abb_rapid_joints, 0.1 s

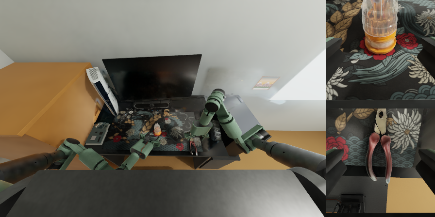R joints 131 -86 -109 -107 36 134 54, 388 -201 88, 0 0 -100, 2 -100 0, 72. L joints 59 82 13 -108 36 92 -99, 429 72 62, 78 -36 -51, -42 -91 0, 73. Torso joints 597. Base. Head 0 49. Camera 106 -1 740, 64 1 -76, 0 -100 -1
T_ROB_R: MoveAbsJ [130.8,-86.4,-109.4,-106.8,35.6,134.2,54.0], vmax, fine, tool0;
T_ROB_R: g_MoveTo 72.0;
T_ROB_L: MoveAbsJ [58.9,81.9,12.9,-108.5,36.1,91.5,-98.7], vmax, fine, tool0;
T_ROB_L: g_MoveTo 73.4;
Set_torso [597.4];
Set_base [0.0,0.0,0.0];
Set_head [0.0,48.7];

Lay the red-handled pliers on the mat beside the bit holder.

T_ROB_R: MoveAbsJ [130.2,-86.2,-109.3,-106.5,35.7,132.9,53.7], vmax, fine, tool0;
T_ROB_R: g_MoveTo 68.0;
T_ROB_L: g_MoveTo 75.4;
Set_head [0.0,48.6];
